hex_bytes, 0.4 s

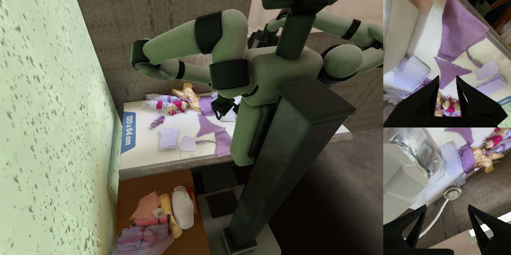R 312 388 874, -10 96 26, -88 -21 42, 89. L 144 623 712, 0 100 1, -70 0 -71, 36. Camera 741, 0 70 71, 100 0 0

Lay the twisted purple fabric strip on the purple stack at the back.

80080080080080080003478BA468E18007EB324986
